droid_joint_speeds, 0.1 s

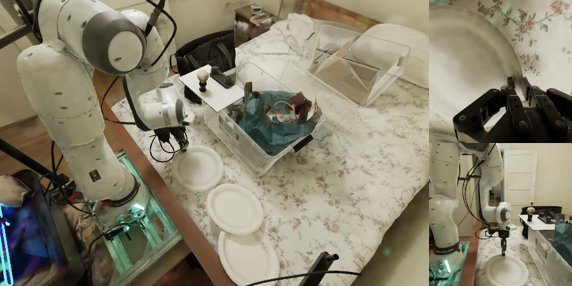R joints -1 14 15 -158 -47 158 63, 310 86 67, -6 -24 -97, 5 97 -24, 18. Camera 88 -426 901, 36 43 -83, 77 -64 0

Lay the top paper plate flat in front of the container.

[0.16, 0.16, -0.08, 0.08, -0.25, 0.06, 0.32, 1.00]
